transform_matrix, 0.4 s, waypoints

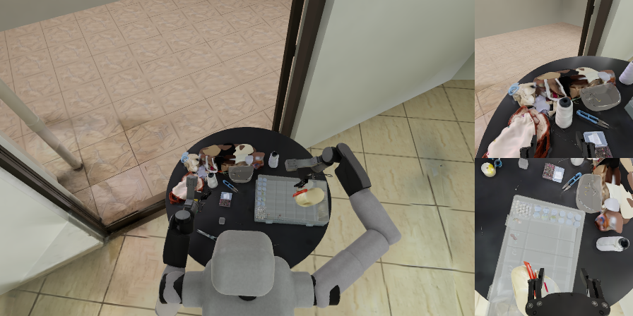R 496 -235 203, 9 40 -91, 99 8 13, 64. L 474 214 128, 82 -12 -55, -14 -99 1, 70. Camera -106 22 1327, 53 1 -85, 1 -100 -1
right matrix: -0.119 0.989 0.087 0.496 0.914 0.075 0.399 -0.235 0.388 0.127 -0.913 0.203; gripper: 0.064
left matrix: 0.548 -0.143 0.825 0.474 -0.074 -0.990 -0.123 0.214 0.834 0.006 -0.552 0.128; gripper: 0.070

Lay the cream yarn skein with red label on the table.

right matrix: -0.472 0.878 -0.086 0.496 0.864 0.479 0.155 -0.315 0.177 -0.001 -0.984 0.194; gripper: 0.063
